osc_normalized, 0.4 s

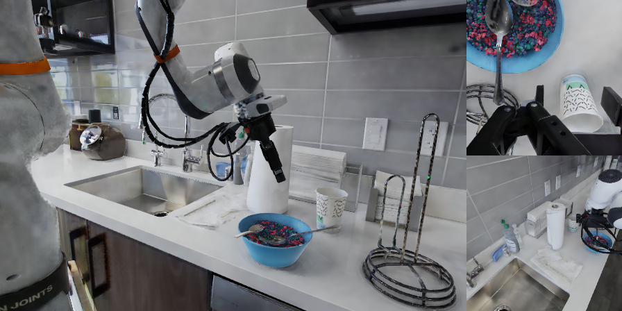R 547 13 172, 32 -26 -91, 64 77 1, 63. Camera 20 -437 370, 62 76 -21, 78 -63 3

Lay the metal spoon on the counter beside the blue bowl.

[-0.022, -0.290, -0.094, 0.066, 0.086, -0.043, 0.00]
